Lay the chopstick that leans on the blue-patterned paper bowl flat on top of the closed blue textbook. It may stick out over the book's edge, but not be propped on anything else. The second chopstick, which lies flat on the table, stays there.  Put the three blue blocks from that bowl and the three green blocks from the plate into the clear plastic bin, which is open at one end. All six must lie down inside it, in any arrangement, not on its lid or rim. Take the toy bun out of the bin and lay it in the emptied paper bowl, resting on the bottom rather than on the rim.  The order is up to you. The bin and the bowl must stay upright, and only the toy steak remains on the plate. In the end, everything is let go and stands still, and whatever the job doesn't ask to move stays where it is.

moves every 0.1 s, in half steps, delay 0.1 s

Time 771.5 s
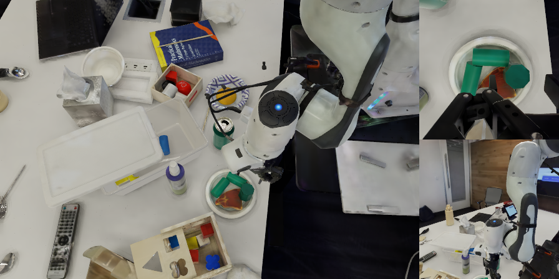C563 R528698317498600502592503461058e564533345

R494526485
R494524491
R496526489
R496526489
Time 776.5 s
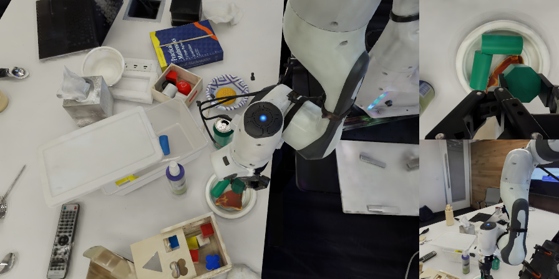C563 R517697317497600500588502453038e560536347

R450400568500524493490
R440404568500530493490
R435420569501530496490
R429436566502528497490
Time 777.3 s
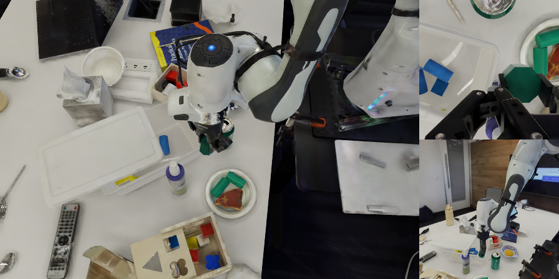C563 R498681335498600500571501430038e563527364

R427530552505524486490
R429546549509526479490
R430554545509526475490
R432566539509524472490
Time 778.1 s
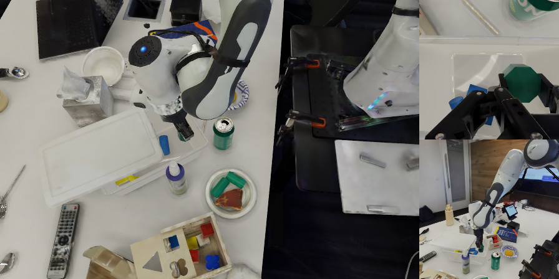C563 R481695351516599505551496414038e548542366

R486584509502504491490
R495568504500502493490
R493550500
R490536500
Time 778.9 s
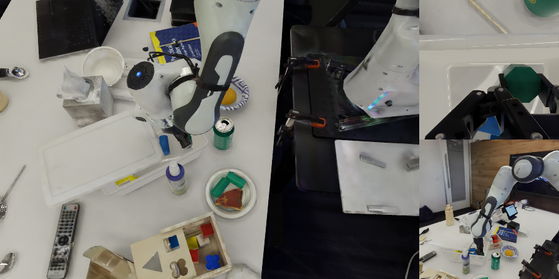C563 R481714353521597506549494413038e539557365

R490510500
R490510500
R490510500
R492512501
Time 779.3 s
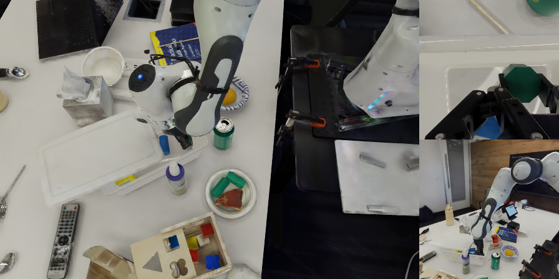C563 R482715353521598506549494413038e538559365

R490506500
R490502500
R487498500
R487494500
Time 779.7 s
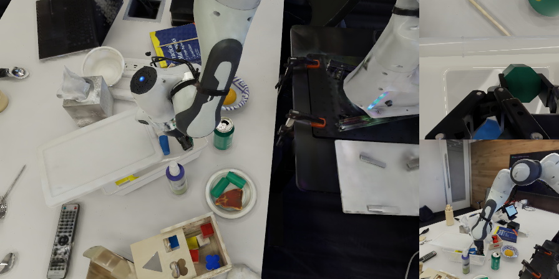C563 R482717353522597506549494413038e538560365

R487494500
R488494499
R492494501
R496496499
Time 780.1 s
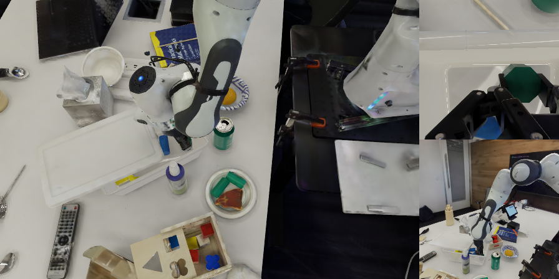C563 R481717353521598505549495413038e538560365

hold
hold
R504500498
R504500498
hold
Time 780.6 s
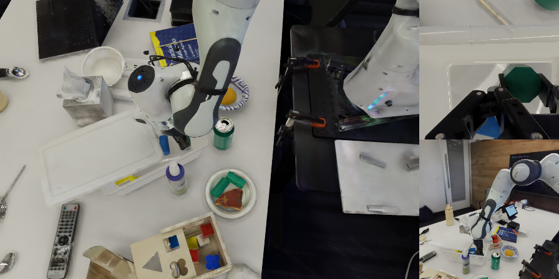C563 R480717353521598505548495413038e538560365

hold
hold
hold
hold
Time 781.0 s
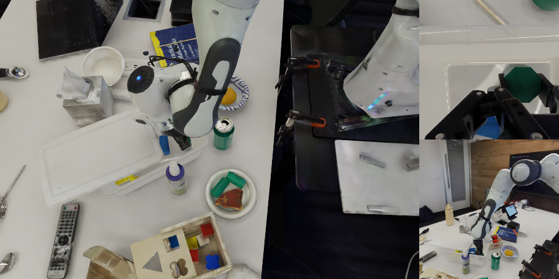C563 R480717353521598505549494413038e538560365

R500500503502500501514
R502498501502500501513
R500498500500500500513
R500498500500500500508
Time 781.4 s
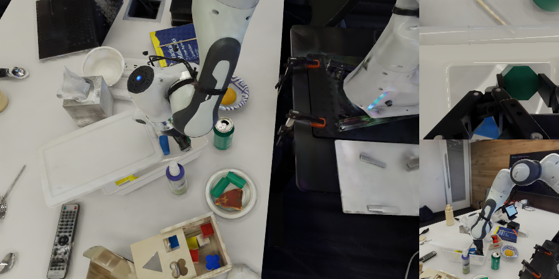C563 R480717353521598506549494413047e538560365

R498486499
R496474499
R490448497
R488422496
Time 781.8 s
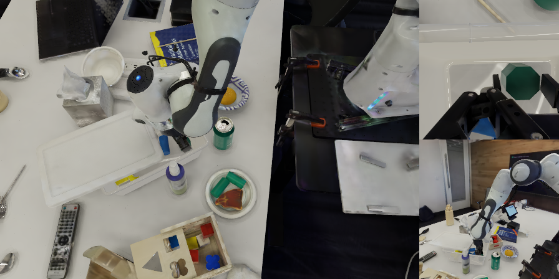C563 R480716353521598506549494413051e538559365

R487378490499496504500
R490346487497492510500
R529346472493482522528
R572358462490474530528
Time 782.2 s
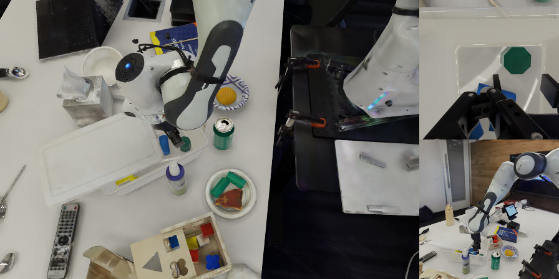C563 R474703351517598505550496414052e542552366

R607402459489468527526
R626440461490468523517
R625466465492468517508
R616486463495468514500
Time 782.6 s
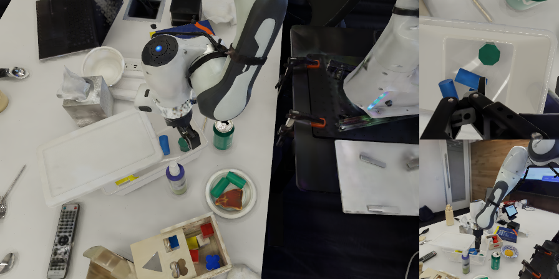C563 R484690344505600502561498421080e552537366

R608496462496468509500
R599502460498470506500
R593512458498470506500
R586518457498470506500
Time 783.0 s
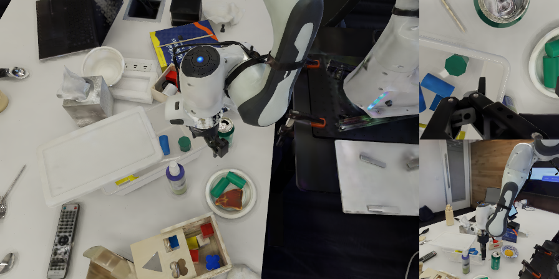C563 R500691337503600501571499430079e556533363

R579524460499472504500
R570532465499474504500
R558540471501478506500
R547544478500482507500
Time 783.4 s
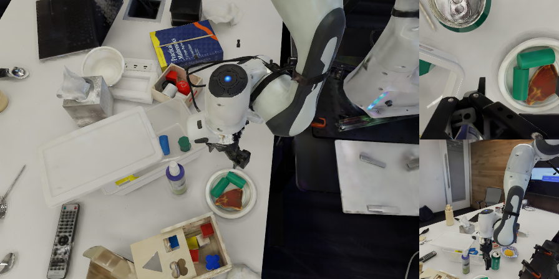C563 R511695329502600501581499441079e557533358

R538542484500486507500
R530536488499490504500
R516522495499494504500
R508518499499496504500
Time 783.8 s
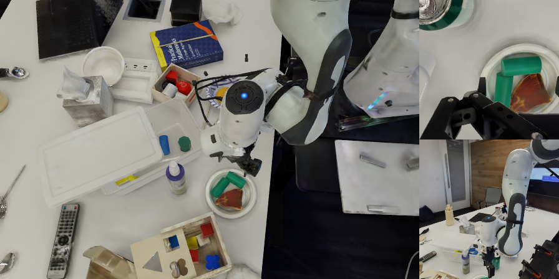C563 R518701326502600501585499447079e556536352

R503516500498498506500
R503518500498498506500
R504520498498498506500
R504520498
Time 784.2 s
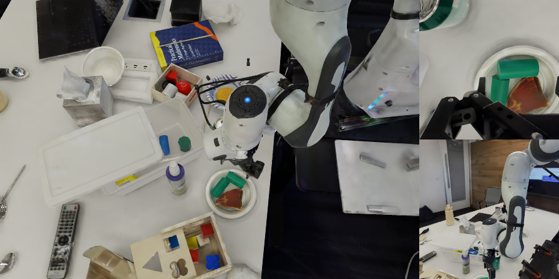C563 R519704325502600501585499448079e555538351

R502520497
R500518497
R496512499
R493508500
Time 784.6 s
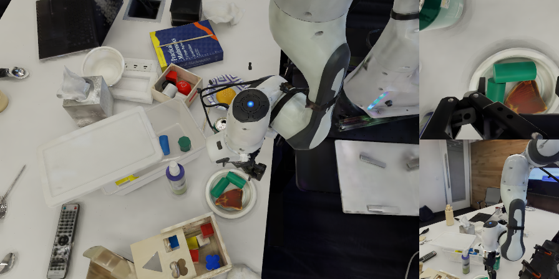C563 R521706324502600501586499449079e554540349

R492504501
R492502501
R493500502
R493500502
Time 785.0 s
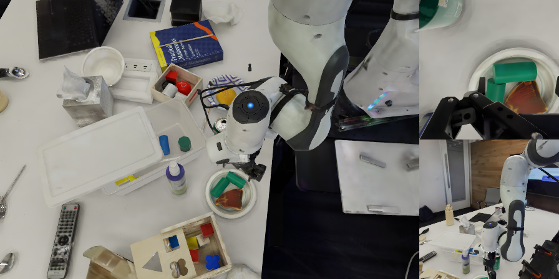C563 R520707324501600501586500449079e554541348

R496500502
hold
hold
R503500502
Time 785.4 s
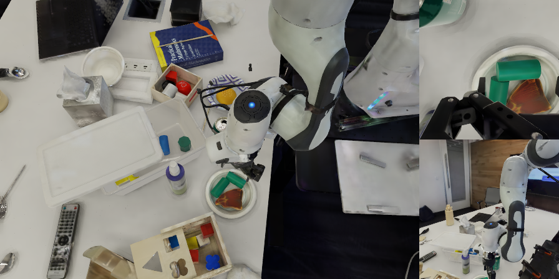C563 R519707324499600501586501449079e554541347

R503498502
R503498502
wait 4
R502506497515496494500
R502514494530494488500
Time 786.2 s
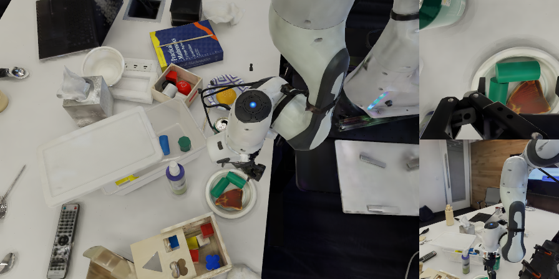C563 R520707325499600501586501449079e554541346

R503536492538494484500
R497556488538494484500
R496562492527496488500
R493562502518498493500
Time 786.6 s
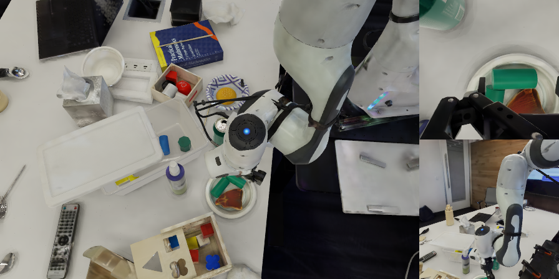C563 R522710324505599516588503452079e557543340

R493554510511500496500
R493542512508502496500
R492528507
R492518501
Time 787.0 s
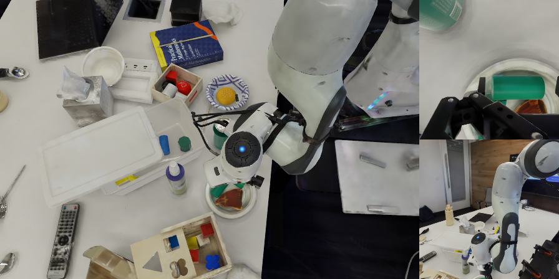C563 R522717325507598521588504453079e555549335

R494510498
R495506496
R497506498501502498460
R497506498502502497460
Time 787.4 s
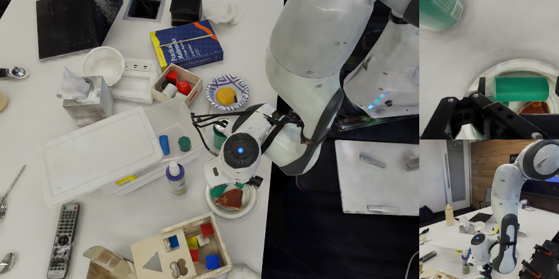C563 R521718325507598521588504453077e555550335

R498506499502502497460
R498506499502502497460
R500504497501500498460
R501504498500500500460
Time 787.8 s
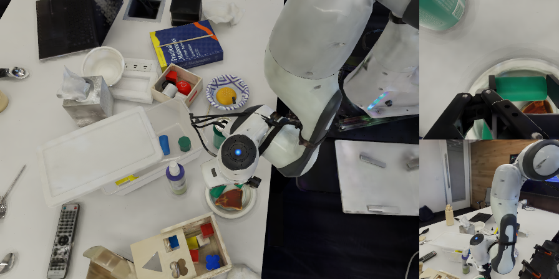C563 R521718325508597522588504452060e554550335

R503504500498500499460
R503504500
R503504500
R503504500
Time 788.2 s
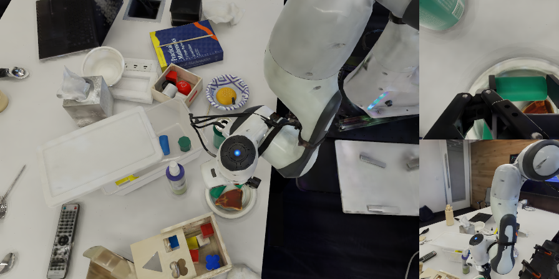C563 R521718325508597522588504452060e555550335

R503504500
R503492500
R503480500
R503452500
R503424500
R496376505492508504490
R490332510482518507490
R496350515485516506490
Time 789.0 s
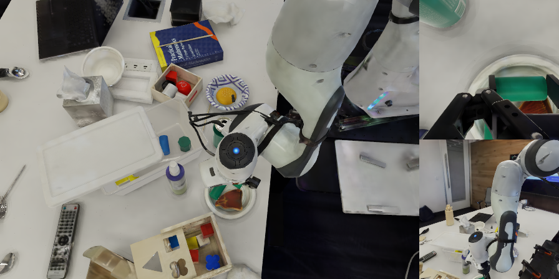C563 R519713323508598520586504450060e556546337

R488356531481522508490
R483370542476528512490
R469390550475532513490
R452406556476534515490
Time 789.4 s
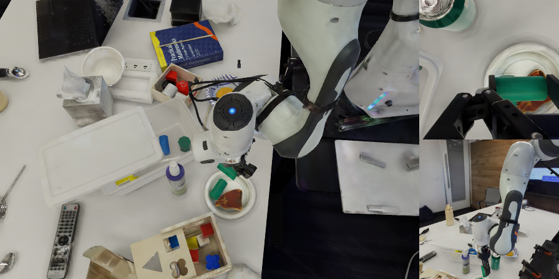C563 R514696325506599509579501439060e561534349

R443426562485536513490
R437442560491536508490
R438454551495534506490
R435462546498534503490
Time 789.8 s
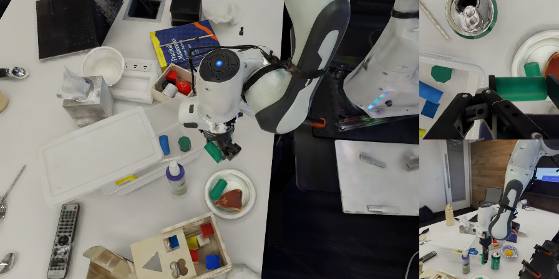C563 R505688335502600501566500424060e562529359

R431466548499536502490
R424472553502540501490
R421480558502542501490
R422488559502540501490
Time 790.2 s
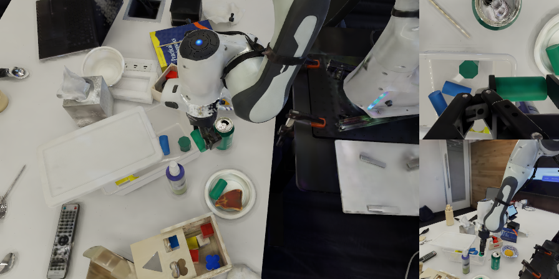C563 R494685342501600500551499414060e561529362

R422508556500540503490
R423522554499538504490
R423534554499538504490
R432552543500534507490
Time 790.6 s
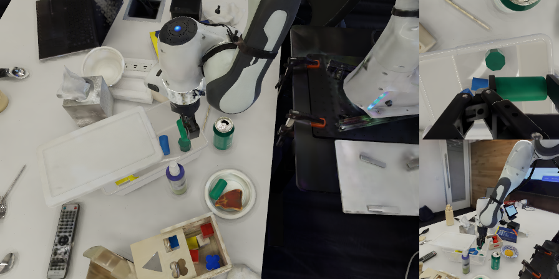C563 R484686350499600499534499406060e556533364

R440568532499532512490
R447580523498528516490
R459588514497520513490
R467586507500512510490
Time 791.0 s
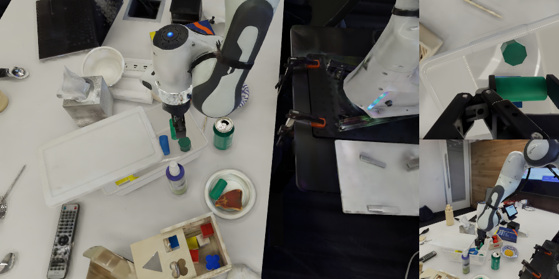C563 R477699355495600498519499402060e548543365

R470576502500508507490
R470558500500506507490
R471542498500504507490
R473530499500504507490
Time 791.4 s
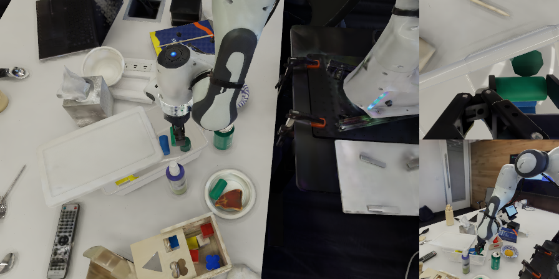C563 R475711355495600498517499401060e541553364

R477522500499504504490
R478514499499504504490
R480504500499504504490
R480500500500504507490
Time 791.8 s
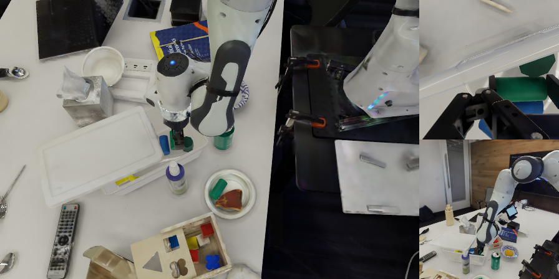C563 R474716355495600498517499401060e539557364

R482500501500502507490
R483500499500502507490
R484500501
R484502501
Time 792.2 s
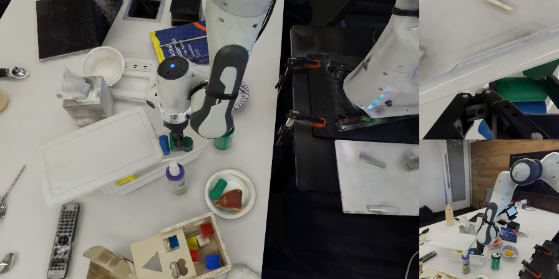C563 R474718355495600498517499401060e538559363

R483496502
R483492502
R483492502
R484492501
R486492502
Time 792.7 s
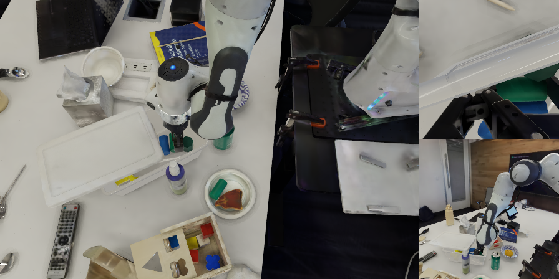C563 R474719355494600498517499401060e538560363

R489492501
R492492501
R494492501
R498494499
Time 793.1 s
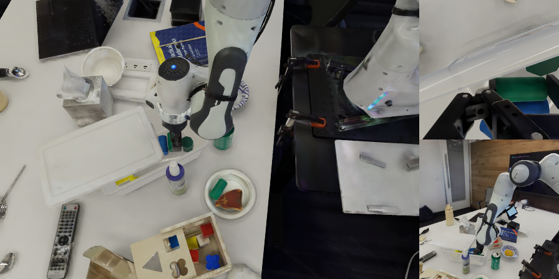C563 R472719355492600498516499401060e538561364

R500494500
R503494500
R503496500
R502496501
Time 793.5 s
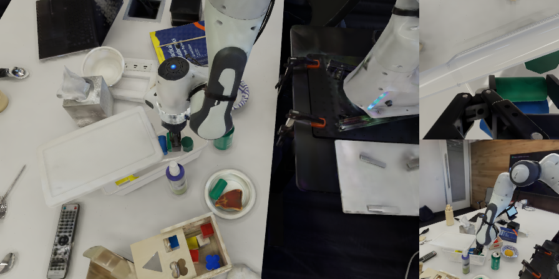C563 R472719355492600498515499401060e538561364

R502496501
R502496501
R502496501
R502496501
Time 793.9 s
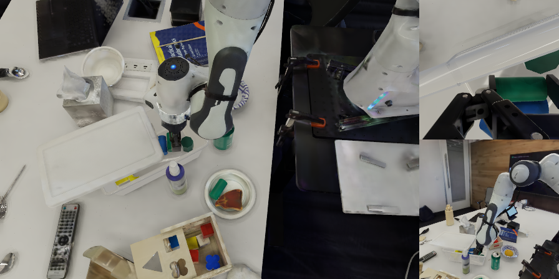C563 R472718355492600498516499401060e538560364

R503496500
R503496500
R504496501
R504498501
R504498501
R506500502
R504500501
R504500501
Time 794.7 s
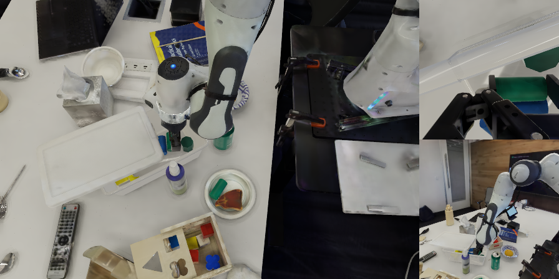C563 R472718355492600498516499401060e538560364

hold
hold
hold
hold
R500500500500500497514
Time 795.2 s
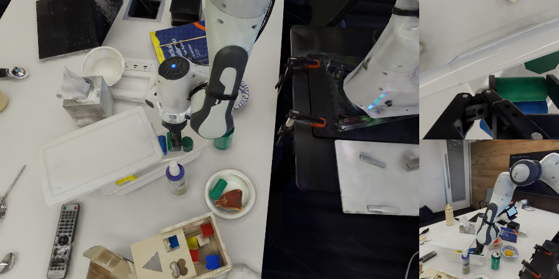C563 R472718355492600498516499401060e538560364

R500498500500500497513
R500498500500500497513
R500498500500500500508
R500488500
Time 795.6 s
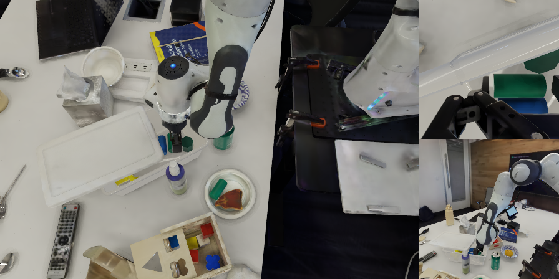C563 R472718355492600498516499401073e538560364

R503478500
R504450501
R509428502
R518388499501504496500
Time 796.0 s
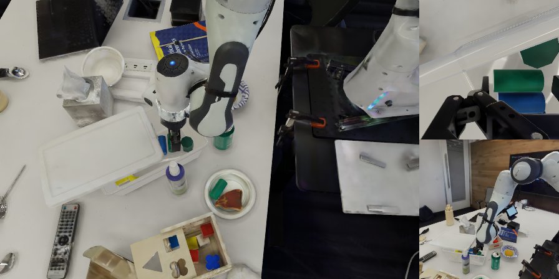C563 R471715355492600498516499401073e540557364

R528358496502508494500
R552348475503520487507
R574348453505532481507
R587382436504536485507
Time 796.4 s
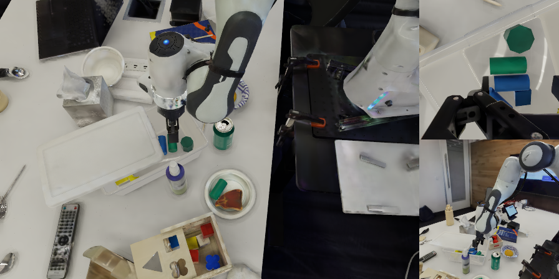C563 R474697354496600498510499400075e547544363

R586414427503536492500
R582444432502534497500
R580474435501536498500
R573490438500536500500
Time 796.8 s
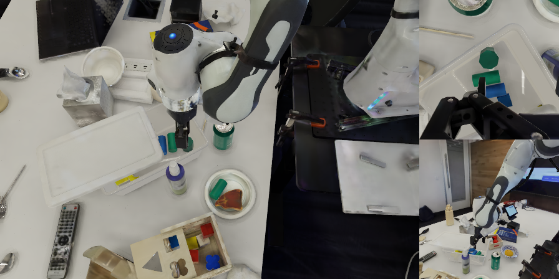C563 R485683342501600500493500400080e560531358

R568498434499536502500
R560514432500536503500
R552528432499536504500
R548538434500536507500
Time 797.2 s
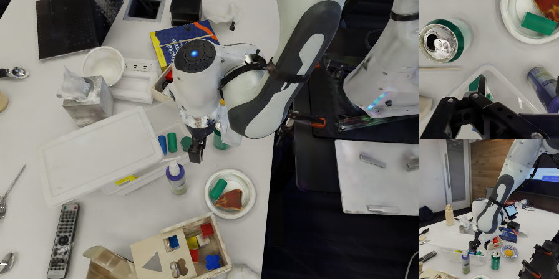C563 R497683332503600500476501403080e565529352

R539554439500536507500
R533570444501534506500
R526580449501532506500
R511568463501524506500
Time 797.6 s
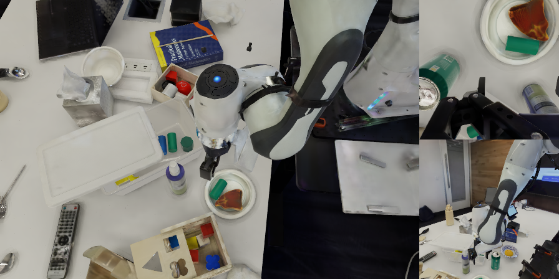C563 R506688323503600500460501408080e566530346

R502568471500520507500
R493564477498516506500
R487564477498516506500
R486560479498514506500
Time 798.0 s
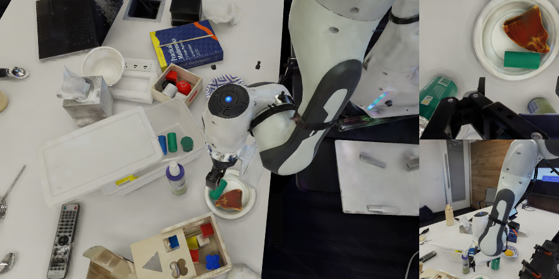C563 R510696319503600500451501413080e564535341

R483556479498512506500
R483550482498510506500
R482544484498508506500
R484540485498508506500
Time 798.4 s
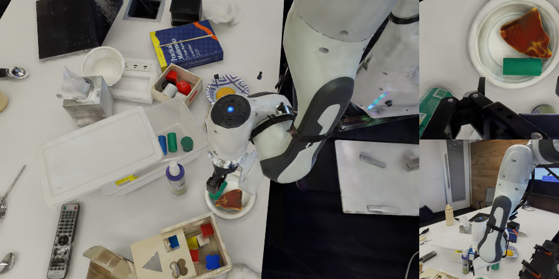C563 R510701318503600500448501415080e561539339

R483536487498508506500
R483536487498506506500
R483536489498504506500
R483532489498504506500
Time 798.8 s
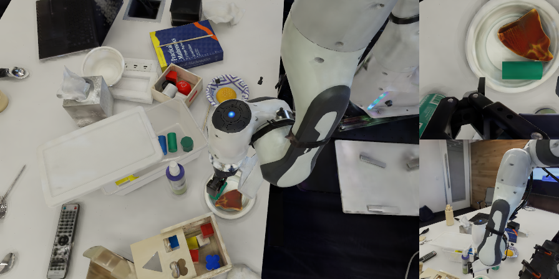C563 R511704317502600500446501416080e560541338

R482528491499504504500
R482524491
R482520491
R483518492
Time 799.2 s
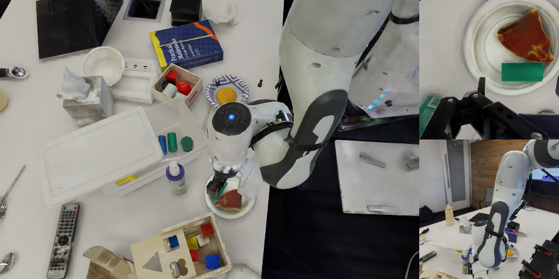C563 R511705317502600500446501416080e559542337

R485518493
R486518495
R491514496
R494508498
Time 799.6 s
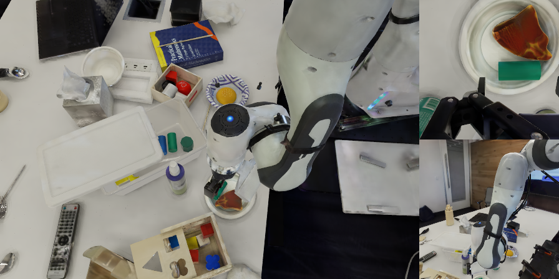C563 R509707316501600499444500417080e559544336

R497502498
hold
R500494500
R500494503
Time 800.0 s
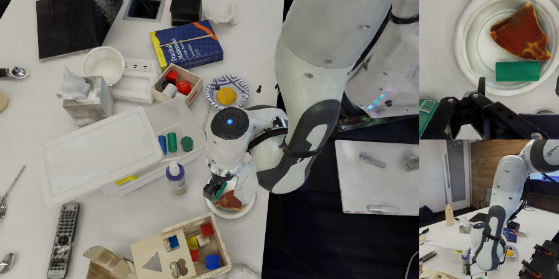C563 R508708316500600499444500417080e558545335

R500496503
R502496504
R502496504
R502496504
